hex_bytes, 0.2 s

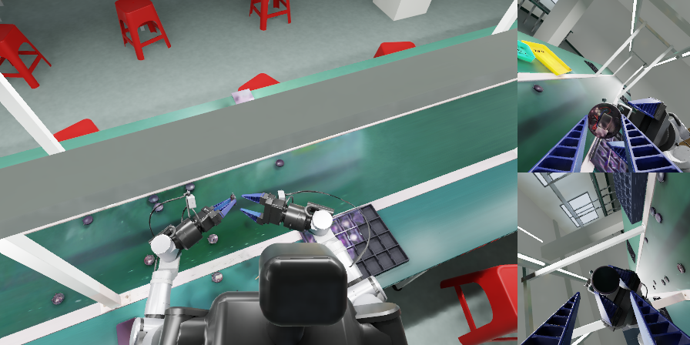R -60 1017 548, -92 3 38, -12 93 -36, 63. L -105 1017 559, 73 -10 67, 42 -70 -57, 41. Camera 1292, 0 83 56, 100 0 0

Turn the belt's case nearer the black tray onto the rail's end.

8017F682F8017FF80565D7F87F87FF7FF7FB801B50
